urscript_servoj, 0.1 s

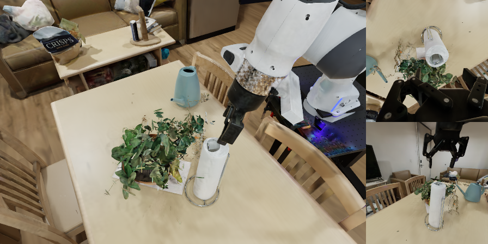R joints 36 13 -10 -104 -11 125 59, 604 258 365, 21 -10 -97, 48 88 2, 87. Camera 783 587 816, -14 -63 -76, -97 22 -1
servoj([0.6310, 0.2201, -0.1830, -1.8195, -0.1872, 2.1848, 1.0268])
rq_move(2)

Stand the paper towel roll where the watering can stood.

servoj([0.6304, 0.2605, -0.1849, -1.7771, -0.1876, 2.1658, 1.0151])
rq_move(1)
